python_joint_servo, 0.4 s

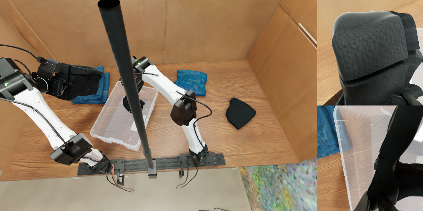R joints 43 120 128 -72 -8 69, 352 101 237, 21 39 -89, -36 -82 -45, 9. L joints 40 81 113 -85 36 53, 282 358 407, 74 -14 -65, -34 -92 -19, 50. Camera -189 -31 926, 52 -3 -85, -7 -100 -1
right.servo_j([0.746, 2.101, 2.229, -1.258, -0.147, 1.204])
right.gripper.move(0.009)
left.servo_j([0.704, 1.419, 1.972, -1.482, 0.632, 0.930])
left.gripper.move(0.050)

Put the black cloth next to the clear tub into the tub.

right.servo_j([0.718, 2.141, 2.022, -1.213, -0.114, 1.167])
right.gripper.move(0.000)
left.servo_j([0.528, 1.393, 1.997, -1.468, 0.596, 0.823])
left.gripper.move(0.010)
